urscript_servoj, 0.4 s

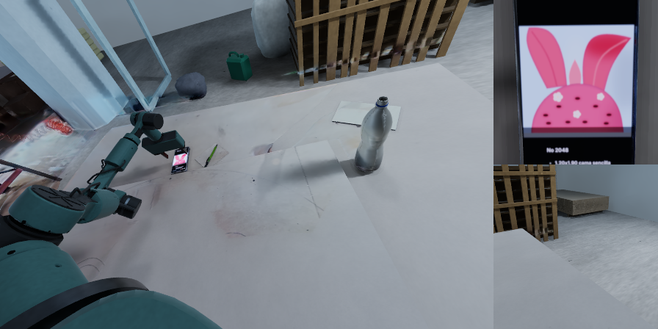R joints 103 -89 71 136 -30 -39 -158, 560 -413 315, 100 0 2, 0 -100 -1, 86. L joints -126 -46 81 -72 -32 79 -22, 591 838 29, 24 21 -95, 65 -76 -1, 86. Base. Head 37 52. Camera 296 28 647, 44 53 -72, 56 -79 -23
servoj([1.7972, -1.5606, 1.2417, 2.3772, -0.5311, -0.6735, -2.7545]) # right
rq_move(0) # right
servoj([-2.2008, -0.8096, 1.4117, -1.2569, -0.5583, 1.3740, -0.3816]) # left
rq_move(0) # left
set_base([0.000, 0.000, 0.0000])
set_head([0.6531, 0.9054])

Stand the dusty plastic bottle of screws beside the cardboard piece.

servoj([-2.2090, -0.8082, 1.4237, -1.2604, -0.5572, 1.3787, -0.3840]) # left
set_base([0.000, 0.000, 0.0001])
set_head([0.6518, 0.9041])
